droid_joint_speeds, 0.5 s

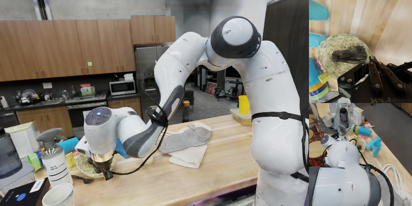R joints 14 22 53 -123 -63 138 4, 539 -307 45, 11 -43 -90, -24 86 -44, 5. Camera 444 220 470, -26 -93 -27, -95 29 -8

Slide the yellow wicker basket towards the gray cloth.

[-0.24, -0.46, 0.14, -0.43, 0.29, 0.40, -0.22, 1.00]
